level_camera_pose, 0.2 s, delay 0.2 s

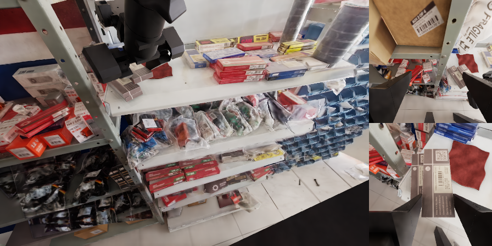R -113 164 334, -37 78 50, 78 -3 63, 45. L -297 -60 236, -19 63 75, 97 -1 25, 86. Camera 232, 0 71 70, 100 0 0
R472541334463578550578497563045 L426485309481563575597499525086

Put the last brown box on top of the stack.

R462548334461579548574496567000
